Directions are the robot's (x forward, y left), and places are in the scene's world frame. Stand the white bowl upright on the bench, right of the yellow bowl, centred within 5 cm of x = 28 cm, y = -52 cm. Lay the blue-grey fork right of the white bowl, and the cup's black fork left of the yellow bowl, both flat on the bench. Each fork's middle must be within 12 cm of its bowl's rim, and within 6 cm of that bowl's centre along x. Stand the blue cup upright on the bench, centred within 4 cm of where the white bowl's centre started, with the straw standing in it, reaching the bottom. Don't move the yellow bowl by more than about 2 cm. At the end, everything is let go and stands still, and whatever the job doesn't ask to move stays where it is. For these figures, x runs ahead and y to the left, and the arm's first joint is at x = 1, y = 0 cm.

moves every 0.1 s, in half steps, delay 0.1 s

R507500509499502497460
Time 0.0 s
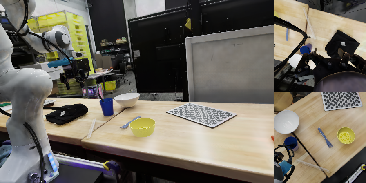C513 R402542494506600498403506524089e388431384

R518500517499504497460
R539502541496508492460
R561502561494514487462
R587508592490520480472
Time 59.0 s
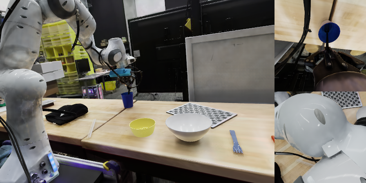C513 R477558541512593535406499534014e418445427

R506388513
R510368514
R508384494494502500490
R509408474489502502490
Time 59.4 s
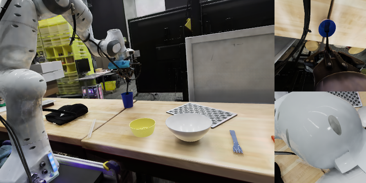C513 R477542541510593534405499532014e415442423

R512460434477504505490
R514502403470506507490
R517538377461506508490
R517560360459504509490
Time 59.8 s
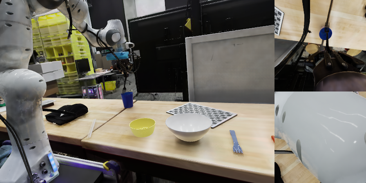C513 R476538529504598522406497533014e413439418

R513568348456504510490
R511570345455502508490
R510568343455502508490
R510564345455502508490
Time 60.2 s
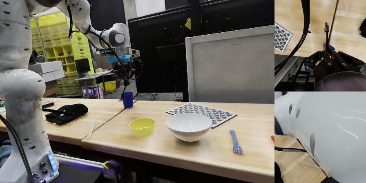C513 R475550506495600498406496535014e414438416

R511564345455500508490
R514564344455500508490
R517566347455500508490
R519568348455500508490
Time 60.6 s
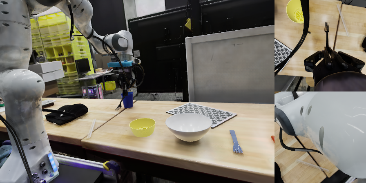C513 R473559481486596475407496536014e415439415

R520574357457500508490
R522578364458500506490
R525580390465498505490
R528582414470498500490
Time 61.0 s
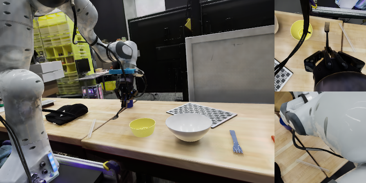C513 R471570459478587457408496538014e419440417

R528578450480498497490
R530572474487498494490
R534560495494498492490
R539552505498498489490
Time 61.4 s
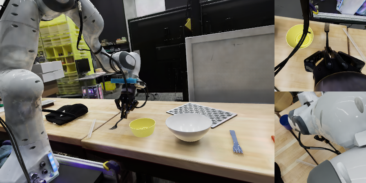C513 R470580452474583450408495538014e423444421

R540540507498498487490
R540530507498498487490
R542522508498498487490
R542518508498498487490
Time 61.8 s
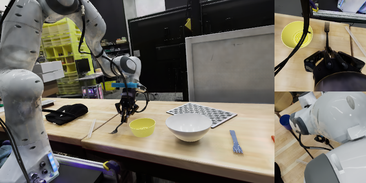C513 R470583451474582449408494538014e425445423

R541516510500498487490
R541514510500498487490
R541514510500498487490
R541514510500498487490
R541514510500498487490
R533512507498500489490
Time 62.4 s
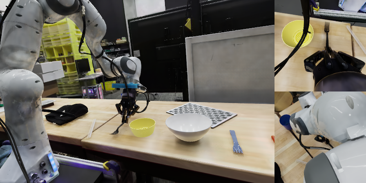C513 R472584452477583450407496537014e425446424

R523508506497502490490
R513506506498502495490
R505502504
hold
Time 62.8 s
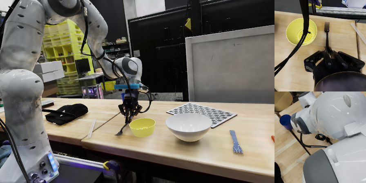C513 R475586453479584449407499537014e426447425

hold
R496496501
R496496499
R496496499
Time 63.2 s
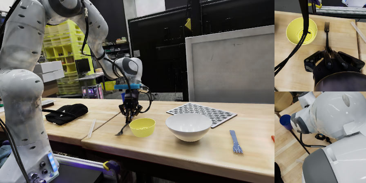C513 R475586453479584449407500537014e426447425

R496496499
R497496497
R497496497
R497496497
R497496497
R496496499
R496496499
R496496499
R496496499
R496496499
R496498499
hold
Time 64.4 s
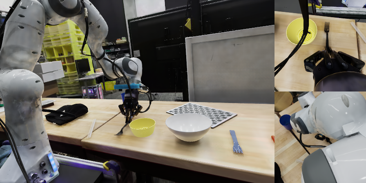C513 R475585453479583449407500537014e426447425

hold
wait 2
R498500499500500500514
R498500499500500500514
R500500500500500500514
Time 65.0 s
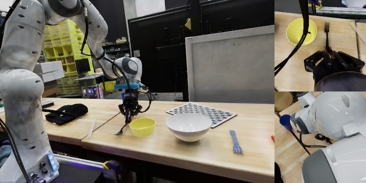C513 R475585453479583449407500537021e426447425

R500500500500500500507
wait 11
R500494500
R500486500
R496470501
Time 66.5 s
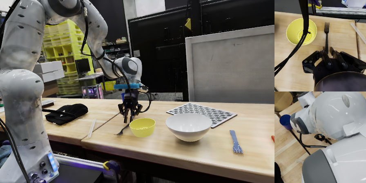C513 R475585453479583449407500537028e425447424

R490456503500496500500
R467446510503490499500
R445442517503484499500
R407452525504472499500
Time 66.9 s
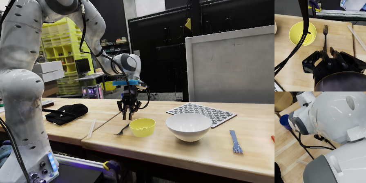C513 R472579454480584449406500535028e422444422

R380460528504464499500
R355476532505456498510
R341486536505452498510
R345500537508452496508
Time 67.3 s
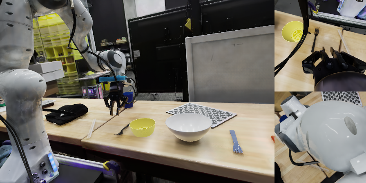C513 R452574460489584447401498516038e412439418

R354510536508454494500
R386524530508462494500
R410534526508470494500
R447546520508480496500
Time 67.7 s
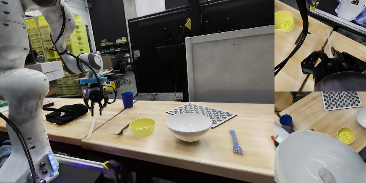C513 R430576465502585447400499495038e405436416

R474554514507488498500
R494554513505494498500
R504554512
R506546515
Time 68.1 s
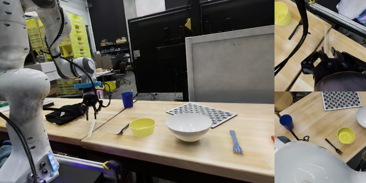C513 R426581465505586449401499490038e404437417

R505538517
R507530517
R507524517
R507520517
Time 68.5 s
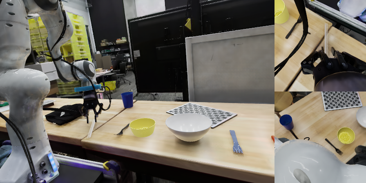C513 R425584465505586449401499489038e405438420

R509518518
R509516518
R509516518
R507514515
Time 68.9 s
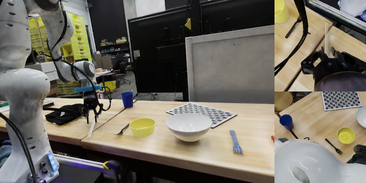C513 R426585465505586449401500489038e405438421

R505510510
R504506508
R502502505
hold
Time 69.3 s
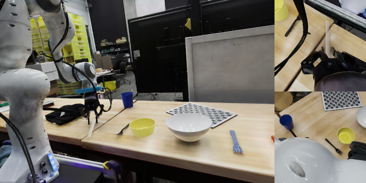C513 R426587467505586450401500489038e406439422

hold
R501496498
R501498496
R501498496
R501498496
R499498496
R499498497
R499498497
R499498497
R499498497
R499498497
R499498497
R499498497
R499498497
R499498497
R499498497
R499498497
R499498497
R499496497500500500462
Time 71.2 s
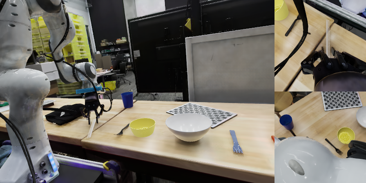C513 R426587467505586450401500490038e406439422

R499496497500500500462
R501496498500500500465
R500496500500500500475
R500498500500500500485
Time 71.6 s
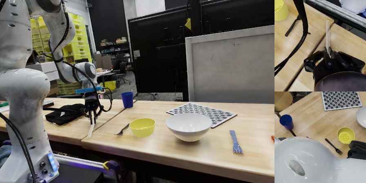C513 R426586467506586450401500490009e406439422

R498498499499500502491
R498500499499500502491
R498500499499500502491
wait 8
R499492502
R499484502
R507464515508500501491
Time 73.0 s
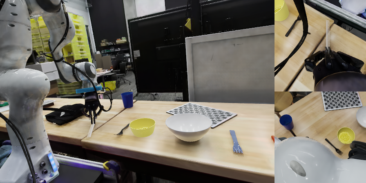C513 R427586466505586449401500489009e405438421

R514446528514500503491
R527418550525500502491
R536398566533500503491
R550382587543500504491
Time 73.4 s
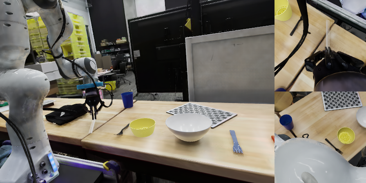C513 R430577472504590457401500489009e403436415

R558374601551500505491
R567374612557500505491
R571378618561500506491
R572384620561500506491
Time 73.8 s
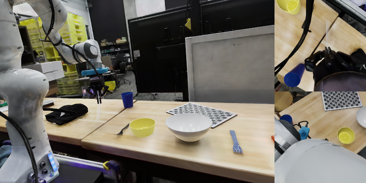C513 R438558487502598482401500489009e399432403

R573390625561500506491
R577398631559500506491
R580406636559500506491
R586416642559500506491
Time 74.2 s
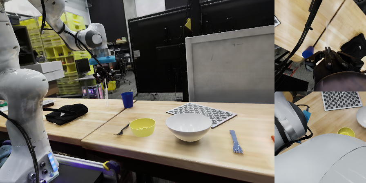C513 R448541505498599514401499489009e398431398

R590424648558500503491
R596438652556500504491
R599450655554500504491
R592468644546500503491
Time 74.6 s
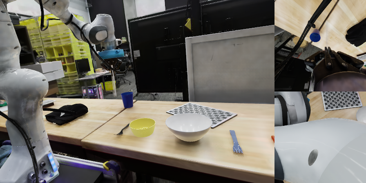C513 R459527524494590543401498489009e401432401

R586482631540502501491
R570496605530502500491
R558504584522502499491
R544510556511502498491
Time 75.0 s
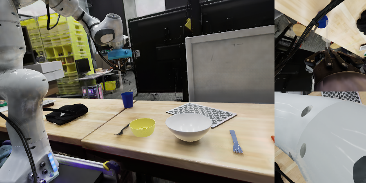C513 R467522538492580559401498489009e406434408

R534512537505502498491
R526514524
R521514518
R520516515
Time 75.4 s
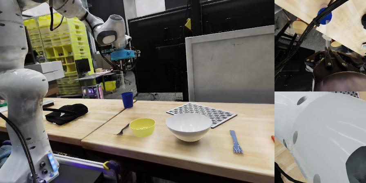C513 R469522541492579561401498488009e407435411

R520516515
R518516515
R515514512
R508508507
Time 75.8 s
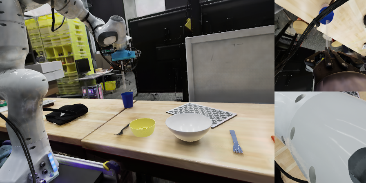C513 R471524542493579561401499489009e408436413

R503500503
R497496501
R496494499
R494496498
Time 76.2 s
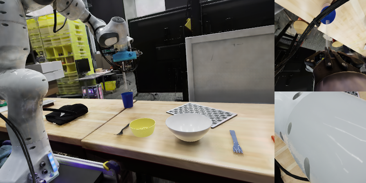C513 R472524543493579561401500490009e409437414

R492498497
R493498495
R495498496
R498498495
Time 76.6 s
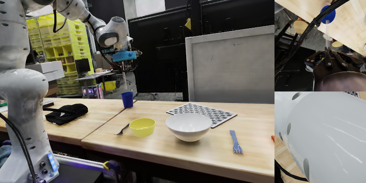C513 R471524543493579561401500489009e409437414

R498498495
R498498495
R498498495
R496498494
R496500494
R496502494
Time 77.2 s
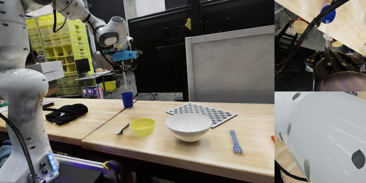C513 R471524543493579561401500489009e409436414

R497502497
hold
hold
hold
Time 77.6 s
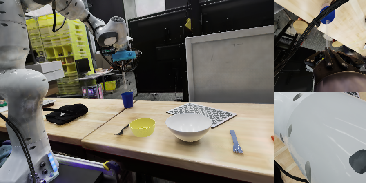C513 R471524543493579561401499489009e409436414

hold
R501508498
R501516498
R502536494
R503552492
R506574489
R508590490
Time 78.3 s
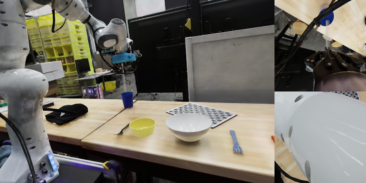C513 R470529541492579561400498490009e409437414

R509598493
R508598494
R510586497
R511574500
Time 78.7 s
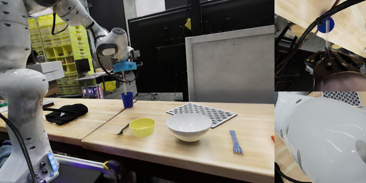C513 R470542538493579561400498490009e411438417

R512556502
R513544505
R513530506
R512522508
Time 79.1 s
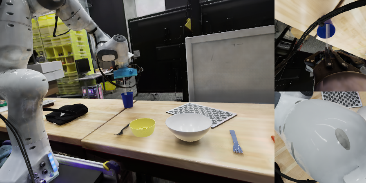C513 R470549537493579560400498490008e412439420

R510516508
R509512510
R510510508
R512510508
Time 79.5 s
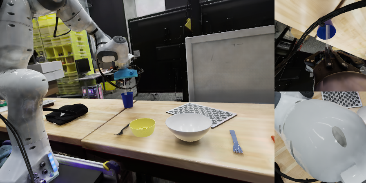C513 R470550537493579560400498490008e412440421

R512510508
R512510508
R510508508
R507506509
R507500511
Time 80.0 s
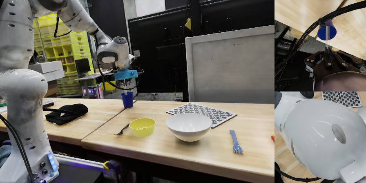C513 R471551537493579560401499490008e413440421

R505498510
R502496507
hold
hold
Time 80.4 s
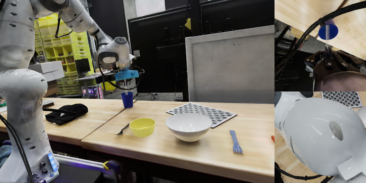C513 R472551538493579561401500489008e414441422

hold
hold
R499500497500500500524
R499500497500500500524
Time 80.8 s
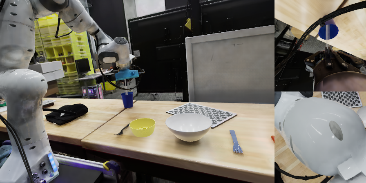C513 R472551538493579561401500489009e414441422

R499500497500500500523
R499500497500500500514
hold
hold
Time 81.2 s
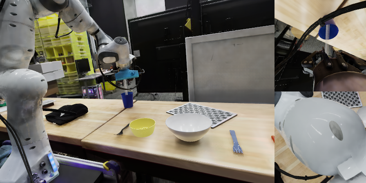C513 R472551538493579561401500490032e414441422

hold
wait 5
R499490491500500500540
R501480485500500500540
R502454469500500500540
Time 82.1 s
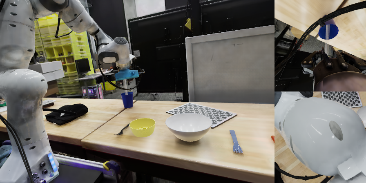C513 R472551538493579561401500489044e413440421

R502428452500500500540
R501408437500500500535
R496398427497498503525
R489412433496500505516
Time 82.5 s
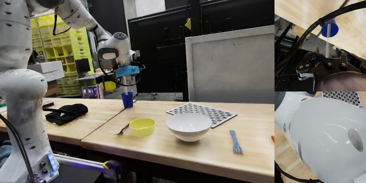C513 R474541534495578563401503489082e411438416

R486434442495500507506
R483464458494500506500
R485486471494500506500
R488498479494500506500
